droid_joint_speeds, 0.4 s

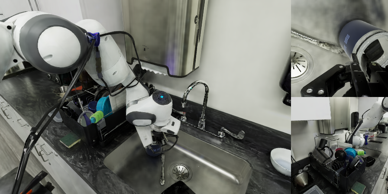R joints -17 45 1 -109 43 161 -20, 624 -164 -27, 25 18 -95, 56 77 30, 8. Camera 71 -454 606, 73 46 -51, 52 -85 -3

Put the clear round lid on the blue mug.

[0.04, -0.09, -0.05, -0.03, -0.04, -0.06, 0.06, 0.73]
